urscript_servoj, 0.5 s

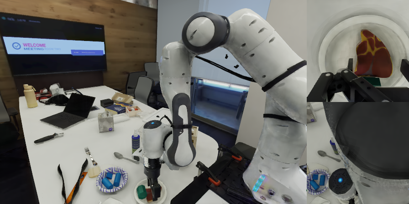R joints 30 46 -1 -137 -28 182 -10, 342 244 26, -3 0 -100, -91 40 2, 76. Camera -35 584 637, 71 -63 -33, -66 -75 2
servoj([0.5246, 0.8085, -0.0172, -2.3993, -0.4920, 3.1794, -0.1701])
rq_move(34)

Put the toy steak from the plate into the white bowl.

servoj([0.5707, 0.8595, -0.0544, -2.3706, -0.4844, 3.2350, -0.1553])
rq_move(36)
